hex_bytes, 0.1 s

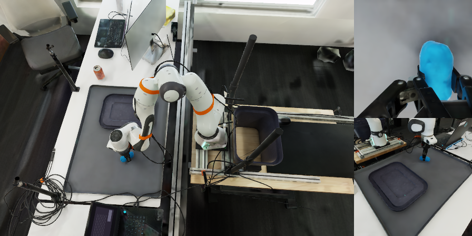R -308 1458 447, 0 100 -2, 48 -2 -88, 36. Camera 1485, 1 89 45, 100 -1 0

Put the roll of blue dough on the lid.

7FF801765800800800FFF
